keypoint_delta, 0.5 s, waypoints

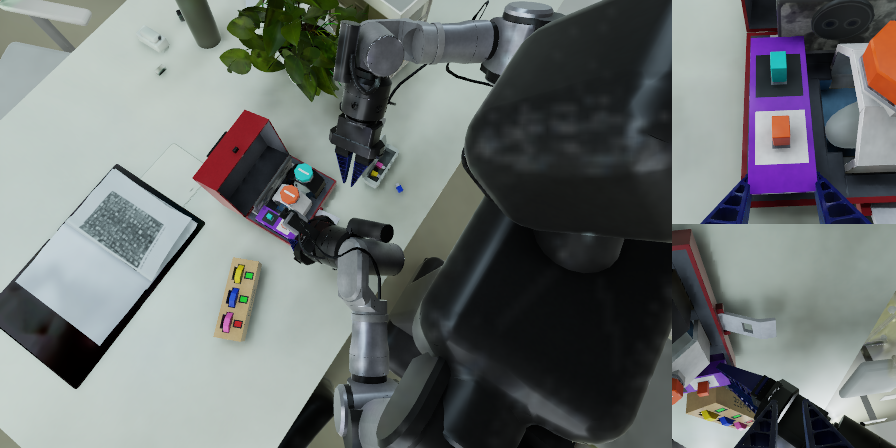R 27 756 316, -12 85 -51, 86 -17 -49, 18. L -105 868 222, -63 68 38, 52 0 85, 40. Camera 918, 0 96 27, 100 0 0

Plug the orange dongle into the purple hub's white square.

R500500500504500498497501502 L499505501479499466520499534
